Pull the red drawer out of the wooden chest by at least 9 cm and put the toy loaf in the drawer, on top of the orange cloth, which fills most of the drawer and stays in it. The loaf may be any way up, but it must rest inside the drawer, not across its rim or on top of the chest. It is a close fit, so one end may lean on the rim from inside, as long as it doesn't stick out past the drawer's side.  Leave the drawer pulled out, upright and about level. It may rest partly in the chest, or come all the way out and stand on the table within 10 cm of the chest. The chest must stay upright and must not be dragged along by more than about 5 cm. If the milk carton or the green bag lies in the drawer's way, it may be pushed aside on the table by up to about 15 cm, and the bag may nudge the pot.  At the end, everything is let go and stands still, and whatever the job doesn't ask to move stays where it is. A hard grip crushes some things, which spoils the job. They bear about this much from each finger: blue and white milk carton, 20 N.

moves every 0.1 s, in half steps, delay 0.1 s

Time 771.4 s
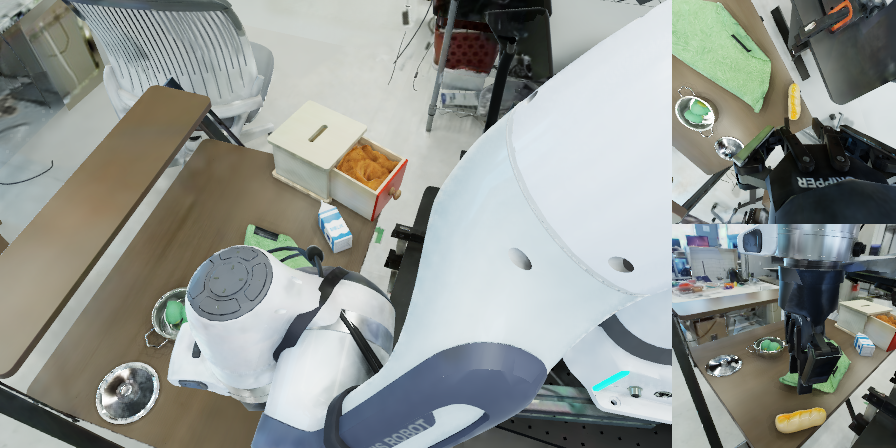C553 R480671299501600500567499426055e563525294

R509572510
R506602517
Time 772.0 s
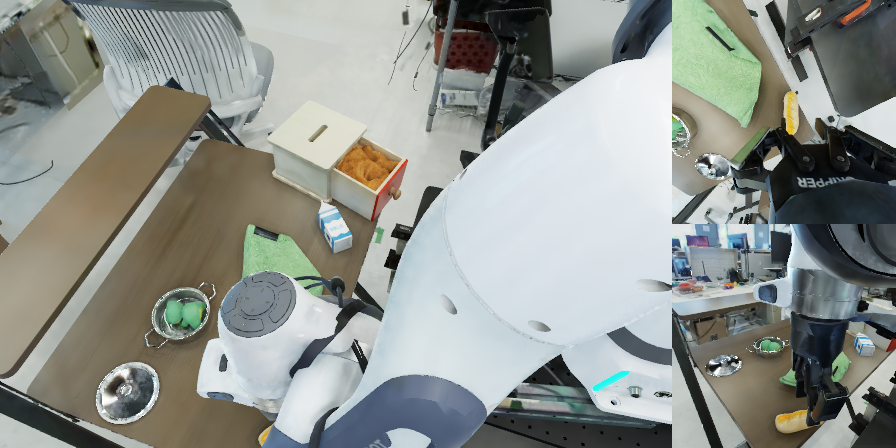C553 R485688299502600498567497426055e554533292

R478568511505498504500e451552489
R479546509504498506500
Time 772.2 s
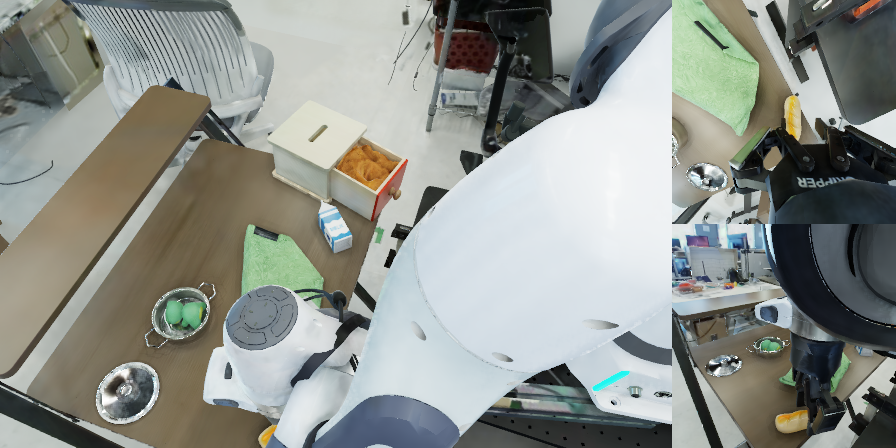C553 R485693300502600499568497426055e551536291

R481530510502498505500
R483520510
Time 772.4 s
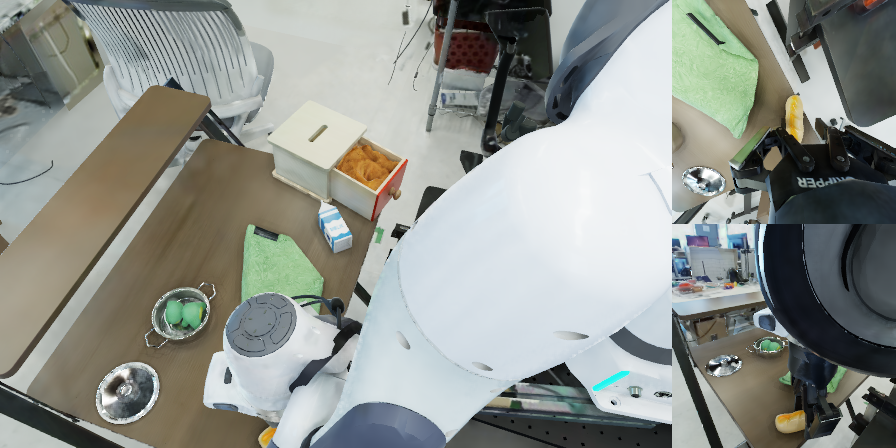C553 R484694299502600498568498426055e549537292

R485516509
R487518510503498503500
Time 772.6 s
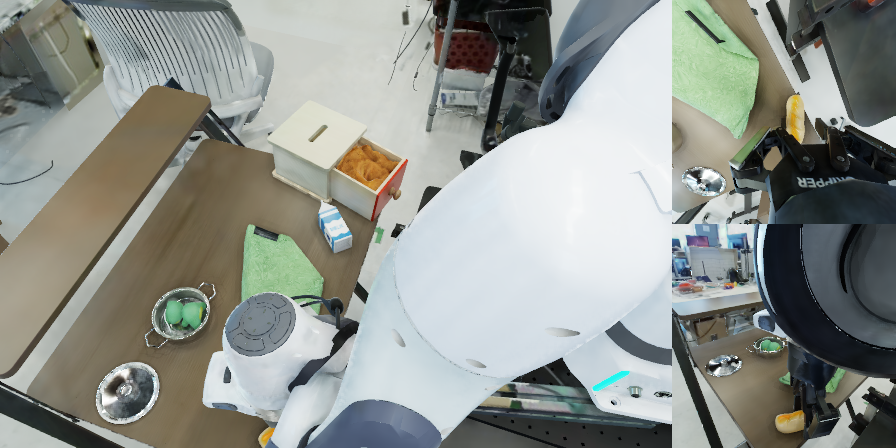C553 R483694300501600498567498426055e549537292

R490518509
R493518508
